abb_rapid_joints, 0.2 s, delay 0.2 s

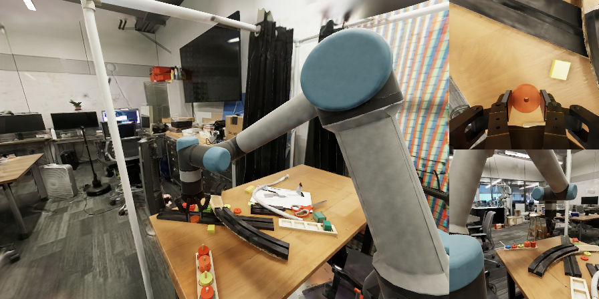R joints -170 -67 99 -122 -90 41, 566 234 95, -1 -1 -100, -51 -86 1, 34. Camera 29 543 512, 73 -64 -25, -67 -75 -3
MoveAbsJ [-170.0,-66.7,99.0,-121.8,-90.3,40.9], vmax, fine, tool0;
g_MoveTo 33.5;

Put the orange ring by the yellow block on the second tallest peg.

MoveAbsJ [-162.1,-76.7,112.9,-125.9,-90.3,48.8], vmax, fine, tool0;
g_MoveTo 20.2;
